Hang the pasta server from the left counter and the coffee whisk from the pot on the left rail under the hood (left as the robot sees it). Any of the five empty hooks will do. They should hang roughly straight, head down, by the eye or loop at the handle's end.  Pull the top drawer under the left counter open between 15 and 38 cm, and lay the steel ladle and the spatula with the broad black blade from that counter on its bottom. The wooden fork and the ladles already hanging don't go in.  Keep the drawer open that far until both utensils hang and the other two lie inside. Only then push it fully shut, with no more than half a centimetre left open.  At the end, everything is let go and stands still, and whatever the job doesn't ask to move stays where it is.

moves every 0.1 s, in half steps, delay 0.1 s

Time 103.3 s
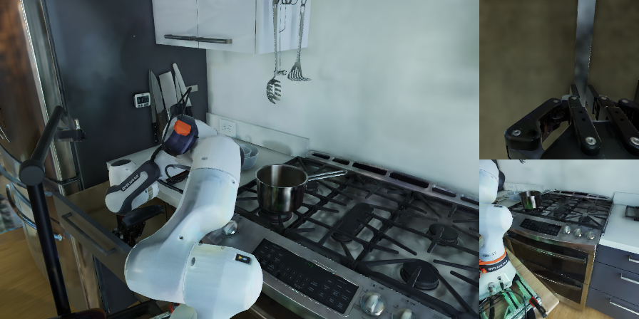C524 R395709505498600497435496424017e476582445

R509450491501500498517
R505404496500502500510
R506360497500508500500
R514332494497516501500
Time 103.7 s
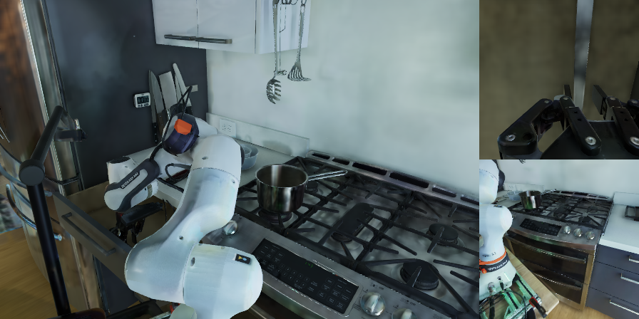C524 R392699508495600499433496426034e477577442

R525324486496522500500
R534328479496528500500
R538338475496532500500e518390419
R538346475496534500500e513396416
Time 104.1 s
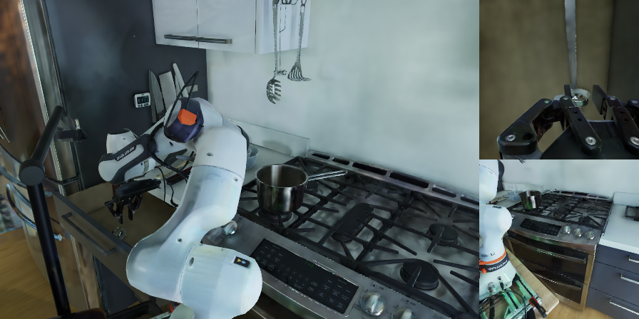C524 R392676511491600500425493434034e480567436

R539366482496538500500
R537382490497540501500
R533408502496542503500
R530428511495544504500
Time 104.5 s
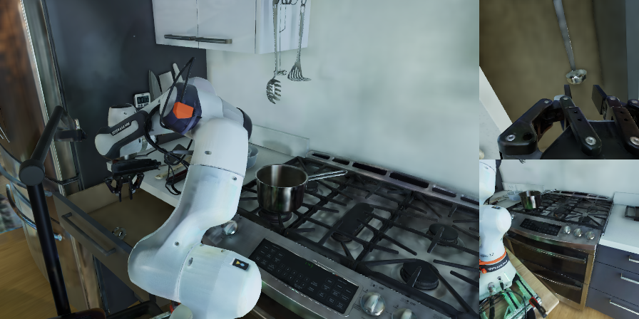C524 R394657514488599504414491450034e480557428

R525446522495546506500
R521456534494548508500
R517468545494550511500
R515476553494550511500
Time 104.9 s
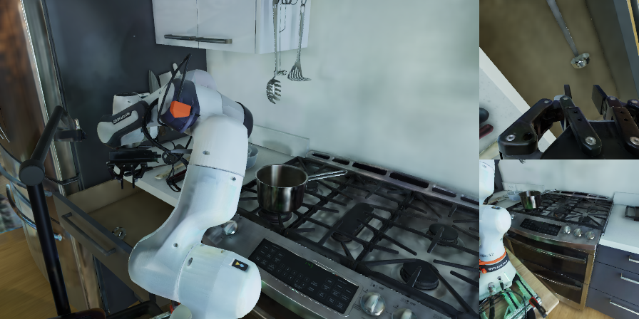C524 R397649522485598508404487474034e480555426

R509486561496552512500
R501492566497552514500
R495500570496552516500
R493506573496552516500
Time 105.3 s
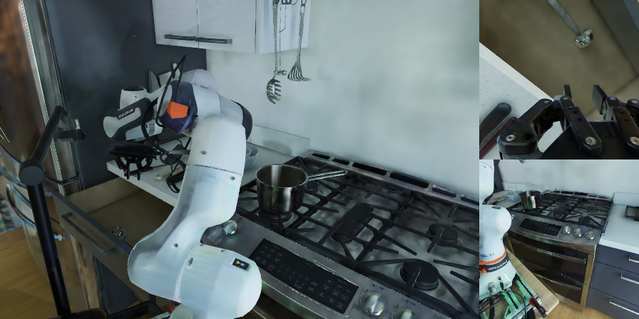C524 R399646531483598513402483496034e479557428

R492508575495552518500
R493508578495552518500
R493508578496554516500
R494508580498554517500
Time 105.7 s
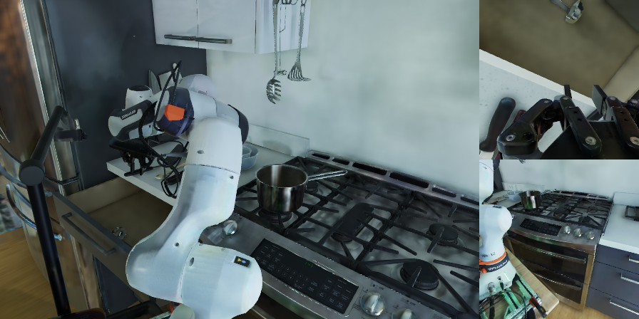C524 R399646542480596519406476522034e477561432

R494508580498554517500
R496510581498552517500
R497510582499552515505
R498512585499552515505
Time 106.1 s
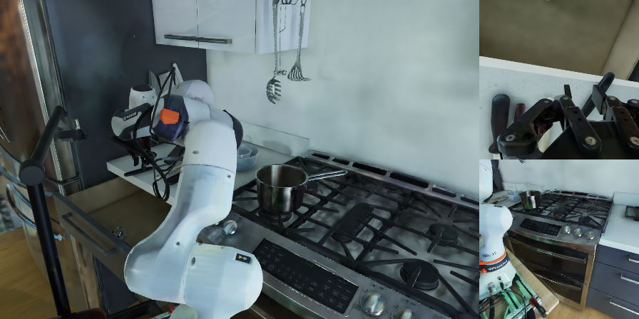C524 R399645555479594527419468549037e473567436

R497512582498550512500
R499514574498544512500
R500514565499538511500
R504516545496526507500
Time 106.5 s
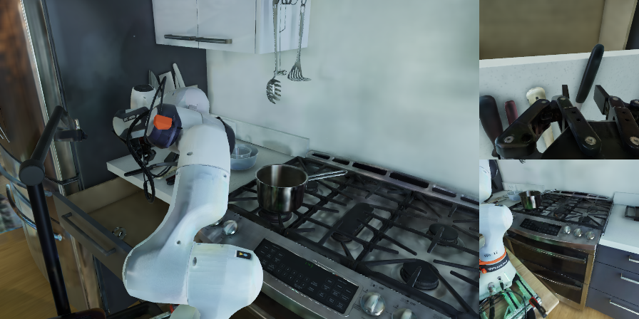C524 R398645564479592532432463563039e469572439

R505516537497522505500
R507516531495520504500
R508514527496520503500
R509516525495518502500
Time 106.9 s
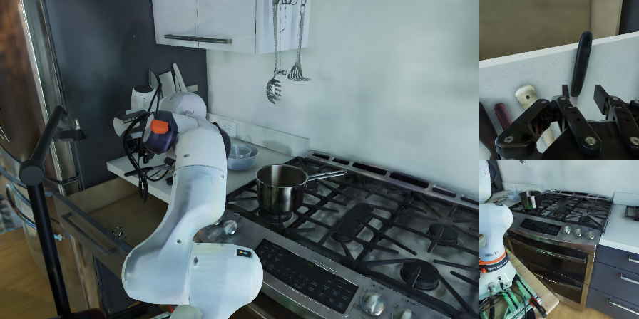C524 R398645569480591535439460569039e466576441

R508516523495516502500
R509518521495516502500
R512518520495516502500
R513518514493512501500
